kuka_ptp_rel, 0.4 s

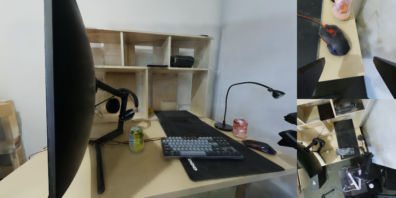R joints -46 107 66 -14 -19 -39, 357 -286 94, 62 -16 -77, -6 -99 16, 86. Camera 77 381 343, 98 -14 -16, -14 -99 0

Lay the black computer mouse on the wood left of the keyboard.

PTP_REL {A1 2.50, A2 17.24, A3 30.80, A4 -31.46, A5 -3.45, A6 -18.07}
GRIP(86.0)
